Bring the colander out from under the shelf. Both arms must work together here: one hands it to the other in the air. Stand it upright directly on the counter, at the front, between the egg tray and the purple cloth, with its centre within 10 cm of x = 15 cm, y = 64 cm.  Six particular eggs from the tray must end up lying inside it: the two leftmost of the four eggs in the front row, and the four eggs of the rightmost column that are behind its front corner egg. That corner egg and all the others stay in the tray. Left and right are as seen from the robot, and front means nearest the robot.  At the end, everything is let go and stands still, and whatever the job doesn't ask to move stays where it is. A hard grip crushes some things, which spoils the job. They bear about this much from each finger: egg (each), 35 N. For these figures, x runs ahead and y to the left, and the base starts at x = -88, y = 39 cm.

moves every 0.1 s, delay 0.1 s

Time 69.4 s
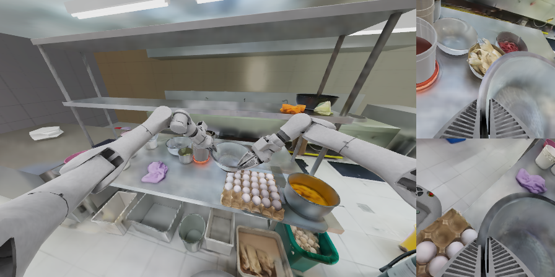C527 R543607371435576506463462585007e623563287 L515604409547574547588466466011e420547311 E500527

hold
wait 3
R501500500500500500540
R501500500500500500540
R501500500500500500536 L501499500500500500492
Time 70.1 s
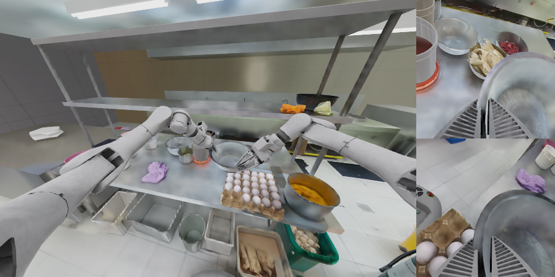C527 R543607371435576506463462585029e623563287 L515604409547575547588466466008e420547311 E500527

R500500500500500500512 L500499500500500500493
R500500499500500500505 L500499500500500500493
hold
hold
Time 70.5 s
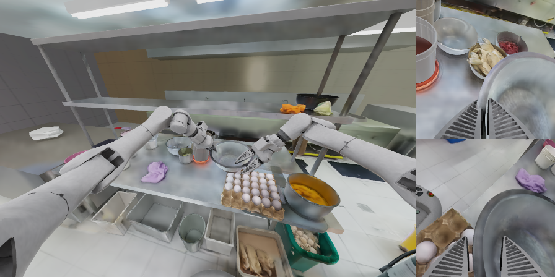C527 R544607371435576506463462585052e624563287 L515604409547575547588466466008e420547311 E500527

hold
R507492499
R514484498
R528467499
R537456498
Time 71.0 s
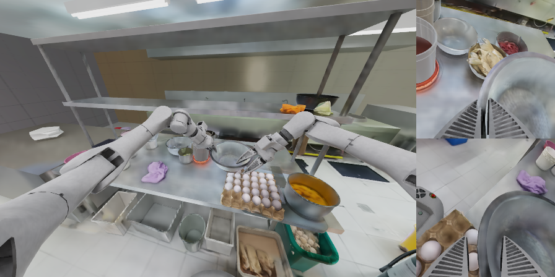C527 R547604368434575503463464585052e626558286 L515604409547575547588466466008e420547311 E500527

R535455491503502499500
R527458482505502500500
R516480474
R510492478
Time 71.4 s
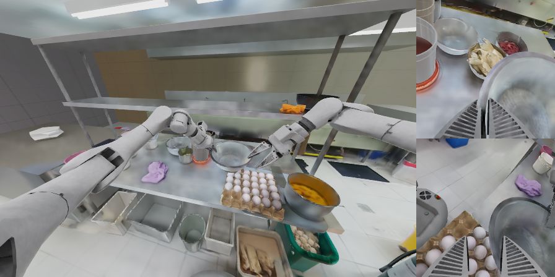C527 R558591362434575505464462585052e634546278 L515604409547575547588466466008e420547311 E500527

R504495489
R502498497
hold
hold
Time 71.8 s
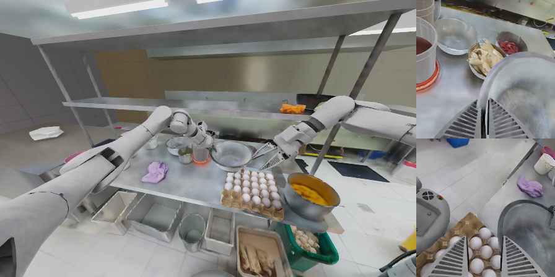C527 R559589357435575506464462585052e636544273 L515604409547575547588466466008e420547311 E500527

R499506498501497496500 L488502502
R498512497503494492500 L475503504499500501493
R494521494506488486500 L452507509
R492527492508484482500 L437508512498499502493
R490524494510483481500 L428510513497499503493e478477490
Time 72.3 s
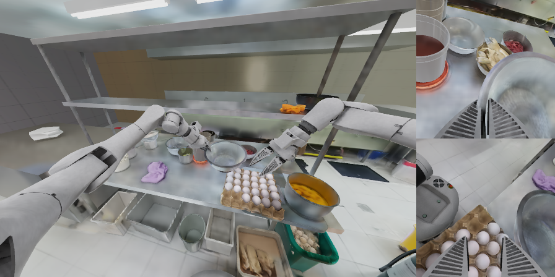C527 R559598355446584503449465578052e635543276 L503606411547575546588466465008e415545309 E500527

R490525494511482480500 L428509513498499503493e481473491
R490528492510482480495 L429514514
R490527493510482480495 L433521513499499502493
R490527494510483480495 L454541506
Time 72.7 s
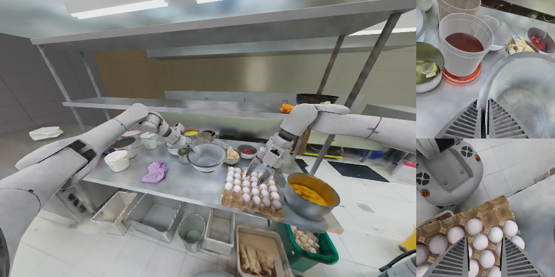C527 R556611351471596505423474558049e633542282 L476612415545578544589468467008e409538305 E500527

R490525495510483480500 L475552504
R490522496509484481500 L490555502
R490518498509485483500 L496550500
R491511501508488488500 L500534500
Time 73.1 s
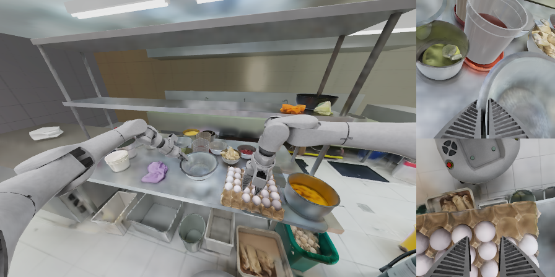C527 R554624347497599512407492536046e628538290 L466631417544579543589469467008e409541305 E500527

R493507501506492492500 L500524499
R497503501503496496500e494490509 L500512500500500500538
R499499502e497492505 L500505499499500501538
R499496505 L499502500500500501527
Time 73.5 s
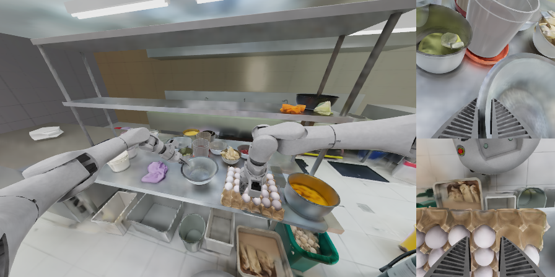C527 R552627347505598518404500527046e625534296 L466639417544579543589468468029e410544305 E500527

R500498502 L498503500500500501506
L498503499
L498502500
L498502500
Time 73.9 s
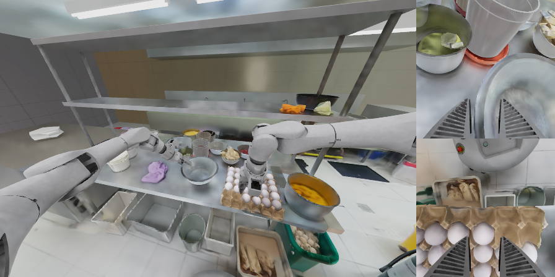C527 R552627347505598519403500526046e625533296 L467639417544579543589468468044e410544305 E500527

L498502500
hold
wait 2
R500506502 L490484490
R501511504500501499500 L480468481
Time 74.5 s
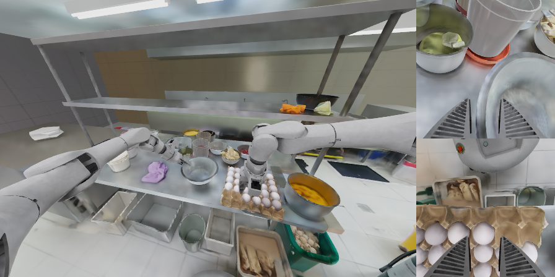C527 R552627347505598519404500526046e625533296 L466638416543579543589469467045e409543304 E500527

R503515504 L461456466
R502518503e497491504 L448453454
R502517503e497487504 L438459448
R500507510 L437466447
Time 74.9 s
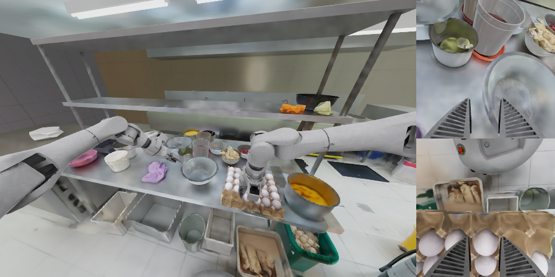C527 R553634348506598518404501527046e624533297 L451620403544578543589468467045e395537290 E500527

R500507506 L449475457
R501507503 L461482467
R501506501500500500495e498490502 L481491482
R501503500500500500495e498489502 L492498494
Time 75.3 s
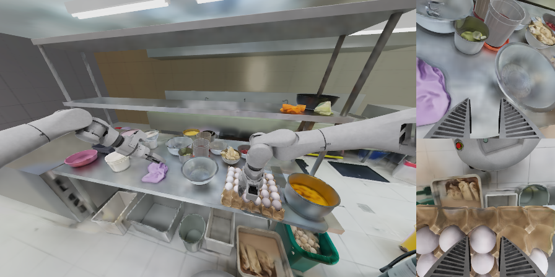C527 R553637349506598519404500527045e623532298 L434610387544579543589468468045e387529273 E500527

R499496503501500500495 L500500498
R499499501500500500495
R499500499500500500495
R500500500500500500495
